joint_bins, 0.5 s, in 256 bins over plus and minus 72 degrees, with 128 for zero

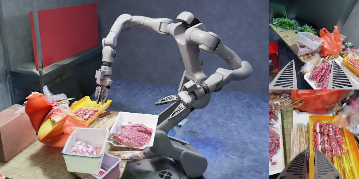R joints 34 -36 -121 -96 109 -42 -11, 576 -48 142, 29 28 -92, 72 -69 2, 24. L joints 128 1 -55 -150 -57 39 -16, 354 434 248, 93 -1 -37, 11 -95 30, 116. Camera 970 1686 874, -32 -88 -34, -94 34 0

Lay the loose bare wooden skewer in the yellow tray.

110 102 128 92 107 161 106 28 128 128 128 128 128 128 128 247
